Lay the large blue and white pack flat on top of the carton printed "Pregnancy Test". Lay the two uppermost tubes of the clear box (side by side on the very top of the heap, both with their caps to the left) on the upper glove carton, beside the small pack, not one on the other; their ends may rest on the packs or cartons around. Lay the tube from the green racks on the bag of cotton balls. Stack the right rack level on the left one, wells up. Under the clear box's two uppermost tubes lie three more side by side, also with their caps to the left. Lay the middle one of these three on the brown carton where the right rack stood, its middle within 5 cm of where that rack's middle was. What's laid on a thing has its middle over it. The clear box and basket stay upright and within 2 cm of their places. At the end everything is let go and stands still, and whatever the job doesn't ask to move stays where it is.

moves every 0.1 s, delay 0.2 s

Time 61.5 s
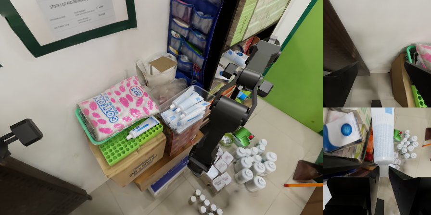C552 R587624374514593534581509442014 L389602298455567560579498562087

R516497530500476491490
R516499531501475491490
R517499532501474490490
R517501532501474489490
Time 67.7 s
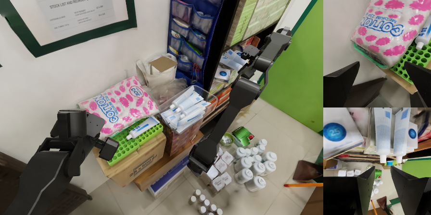C552 R610629413503584554570460559029 L441622315483571568583548470087

L547517489498525515500
L537513489499520512500
L526510490499515509500
L515506494499509505500
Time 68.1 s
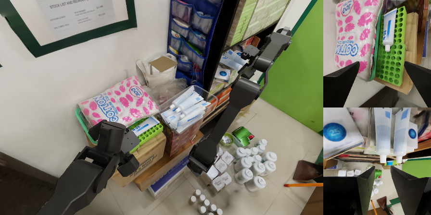C552 R610629413503584554570460559029 L461630311494571570553562442087

L506502498500503502500
hold
hold
hold
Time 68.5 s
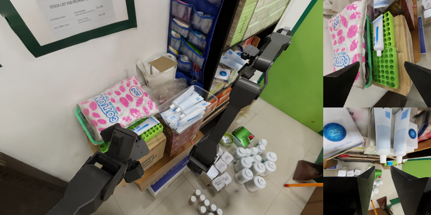C552 R610629413503584554570460559029 L466632309497571570542564436087

hold
hold
L498504504501500501460
L497509507502500502460
L498512509503500502460
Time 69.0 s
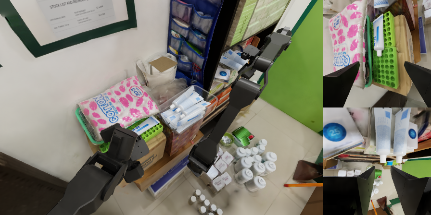C552 R610629413503584554570460559029 L466632309497571570543565437080

L497512510503500502476
L497512510503500502500
L497511510503501502500
L497511510503501502500
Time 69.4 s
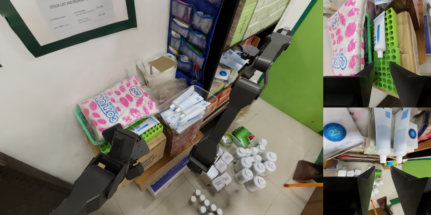C552 R610629413503584554570460559029 L465636313495568573541568439028

L497511510503500502500
L499508507
L499507507
L499509509
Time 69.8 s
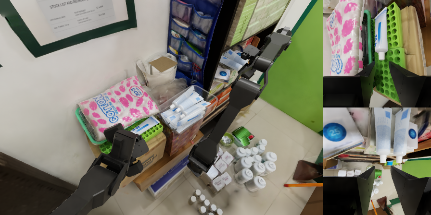C552 R610629413503584554570460559029 L464640317494565576539571442027

L499510511
L499510511
L499510511
L499510511
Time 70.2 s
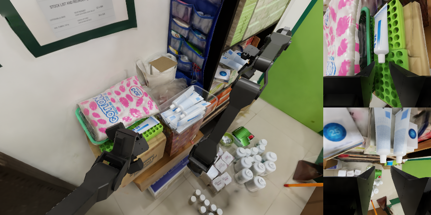C552 R610629413503584554570460559029 L464644320494565576539571442027

L499510511
L499509512
L500506508
L500502503500500500473
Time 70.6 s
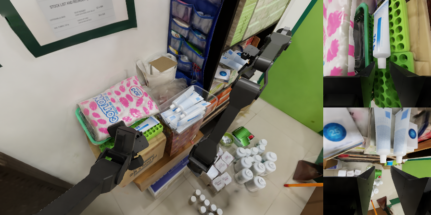C552 R610629413503584554570460559029 L463648324494565576539571442027

L500500500500500500474
L500500500500500500485
L500500500500500500487
L501501500500501500487
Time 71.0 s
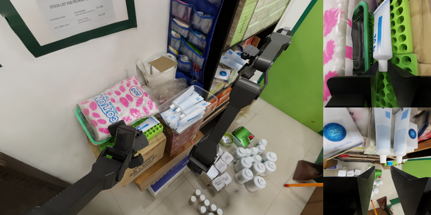C552 R610629413503584554570460559029 L463649326494565576539571442014

L501500500500501500487
L501496495500502499490
L502493491500504498490
L503490489501505497490
L503490489501505497490
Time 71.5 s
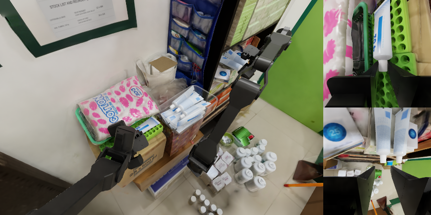C552 R610629413503584554570460559029 L463649325496565576539571441014

L504490489501505497490
L504490490501505498490
L501489492501504498490
L498489491501504497490
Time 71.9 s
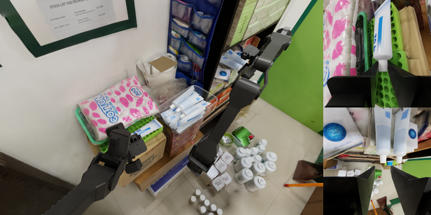C552 R610629413503584554570460559029 L465645320503565576537570439014

L497488491501504497490
L497487491501504497490
L498487492501504497490
L497487492501503497490
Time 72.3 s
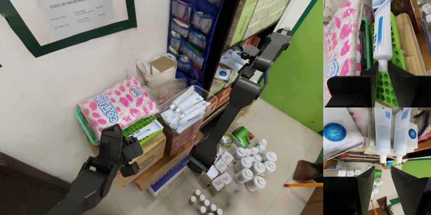C552 R610629413503584554570460559029 L464641316510564576537569437014

L498491495
L499491497500502498490
L497487498500501497490
L497484497500502497490
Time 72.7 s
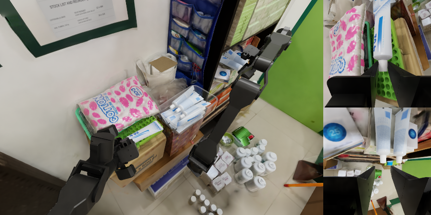C552 R610629413503584554570460559029 L463637314515564576537568436014

L497484497
L498483497500501498490
L498484497500501497490
L499488499
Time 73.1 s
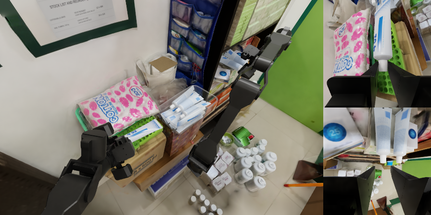C552 R610629413503584554570460559029 L462632312518564575538566435014

L500489500500501498490
L499486500
L499483500499500498490
L499483500
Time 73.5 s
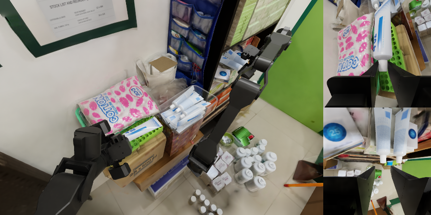C552 R610629413503584554570460559029 L461627312520564574539564434014

L499484501499500498490
L499484501499500497490
L499486501
L499493500
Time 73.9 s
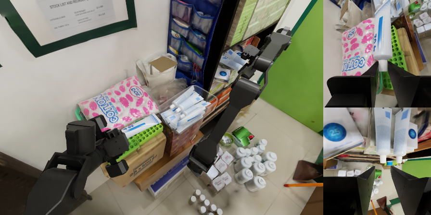C552 R610629413503584554570460559029 L461621312522564573541562433014

L499498500
hold
hold
L501498500
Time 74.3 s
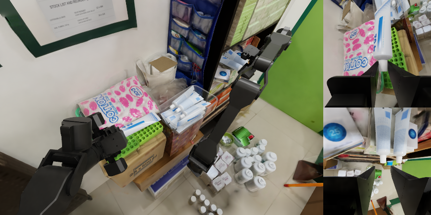C552 R610629413503584554570460559029 L460619312523565573542561433014

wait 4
L498498505
L493497515498499498490
L485495528496497497490
L476494540496496496490
L469497546496495495490
L463502547495495494490
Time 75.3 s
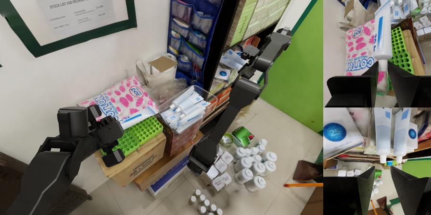C552 R610629413503584554570460559029 L456617320523566572546558432014

L463504542496496494490
L467505534497496495490
L478505521498498497490
L491502508
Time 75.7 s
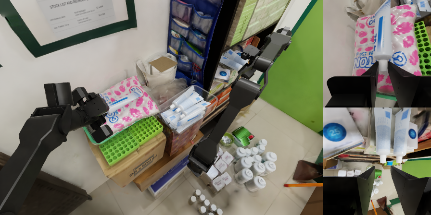C552 R610629413503584554570460559029 L442618337523568569555550433014

L499501501
hold
hold
hold
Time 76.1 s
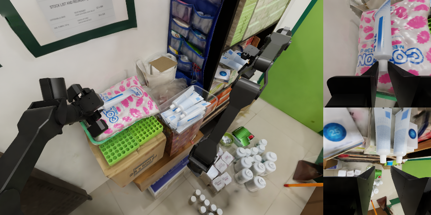C552 R610629413503584554570460559029 L438619341524569569557547433014

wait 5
L499505502
L499511504
L499513505
L499508503
L500502501500500500515
L500501500500500500515
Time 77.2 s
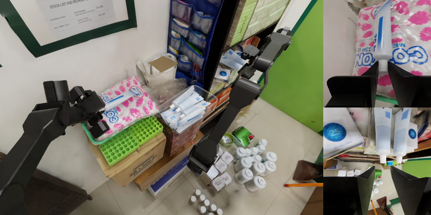C552 R610629413503584554570460559029 L438623342524569569557547433014

L500500500500500500514
hold
hold
hold
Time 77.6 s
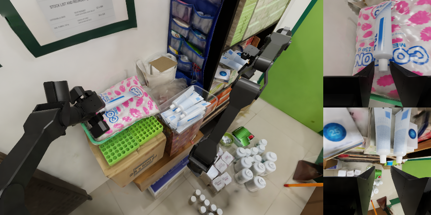C552 R610629413503584554570460559029 L438623342524569569557548433028

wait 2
L498496496
L497492491
L496489489
L497489489
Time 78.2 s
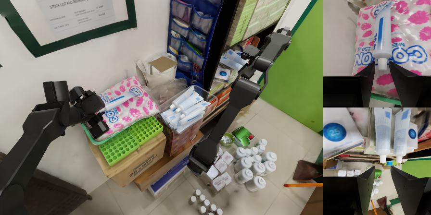C552 R610629413503584554570460559029 L438622341524569568557547433027

L497490490
L497490489
L497490489
L498491491
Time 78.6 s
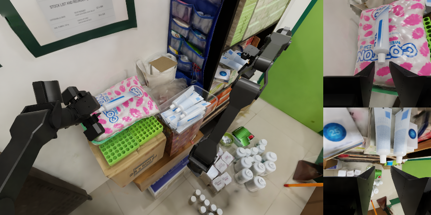C552 R610629413503584554570460559029 L436618337524569568557547433027

L499495495
L499499499
hold
hold
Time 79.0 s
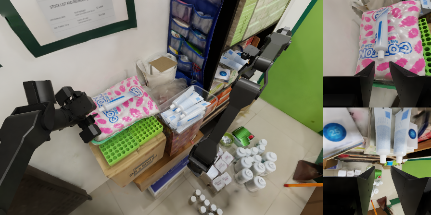C552 R610629413503584554570460559029 L435615334524569569557547433027

hold
hold
hold
hold
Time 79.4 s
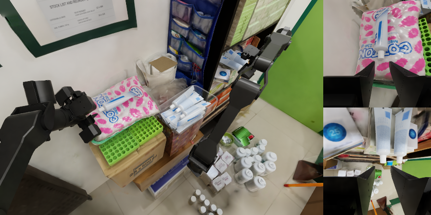C552 R610629413503584554570460559029 L435615334524569569557547433027

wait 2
L505501499
L520507496501501503500
L538513492502503506500
L551520487502505507500
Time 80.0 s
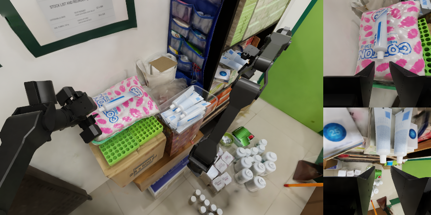C552 R610629413503584554570460559029 L437616334524569569556548433027

L557521481503505507500
L555522476505505507500
L546520475506504506500
L535516478505503504500
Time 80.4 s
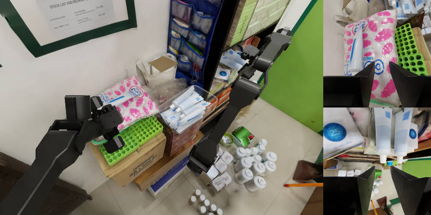C552 R610629413503584554570460559029 L457623328522568570546556431027

L521509485503502502500
L508503493
hold
hold
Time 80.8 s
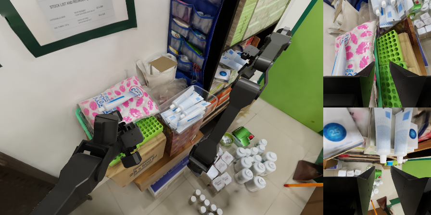C552 R610629413503584554570460559029 L470628320521565573540562433027

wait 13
L503504505501500503500
L510514515502501510500
L521528525504503518500
L530538528505505524500
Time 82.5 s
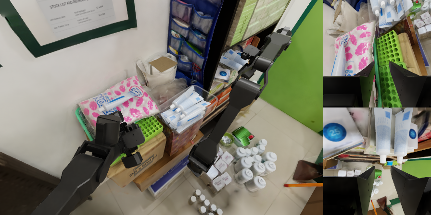C552 R610629413503584554570460559029 L471630321520565573538564433027

L534540524506505525500
L531536516506504522500
L521525508504502514500
L509510503502501506500
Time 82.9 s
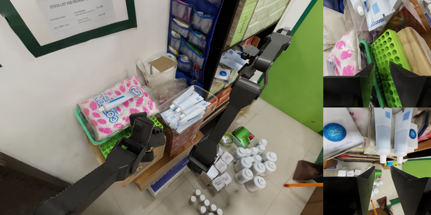C552 R610629413503584554570460559029 L482644331505563577511576436027

L502501501
hold
hold
hold
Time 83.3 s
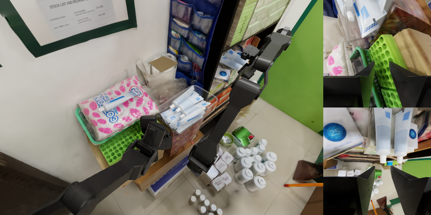C552 R610629413503584554570460559029 L486648332501561579503579439027

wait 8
L496504503500499500473
L493507507500498500473
L491509509500497500486
L491508509500497500500
L491507509500497500500
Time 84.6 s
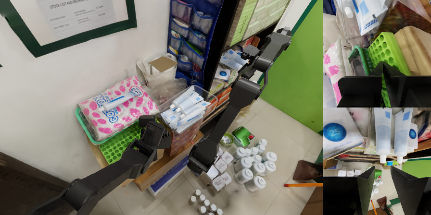C552 R610629413503584554570460559029 L484650334499561579504579439000

L491508509
L491508510500497500500
L494506506
L499508501
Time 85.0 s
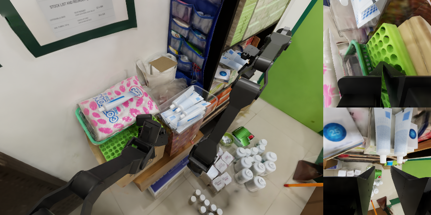C552 R610629413503584554570460559029 L480653338496561579506579439000

L502512498
L502512497
L504508493500502501500
L508505489500504501500
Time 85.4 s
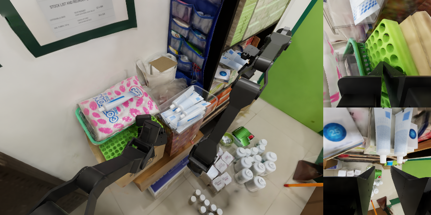C552 R610629413503584554570460559029 L480655339495560580507580441000

L509507485500505501500
L511505486501506500500
L509507486501505500500
L510505486501505500500
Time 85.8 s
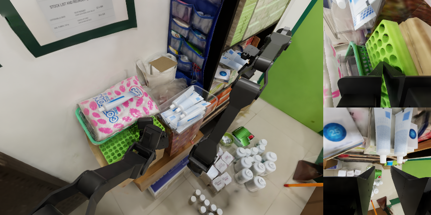C552 R610629413503584554570460559029 L482655336498557582505582443000

L509506485500505501500
L510506485500506501500
L510506485501506501500
L509506486501505501500
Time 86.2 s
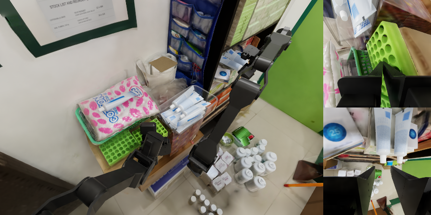C552 R610629413503584554570460559029 L486655331503554584502584446000

L506499489501503499500
L504494492501502497500
L504489495502502496500
L503487496503501496500
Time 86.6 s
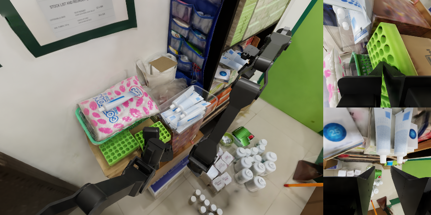C552 R610629413503584554570460559029 L489655327508552585499585448000

L503485497504500495500
L503485496503500495500
L502488497503500496500
L507493495503501496540
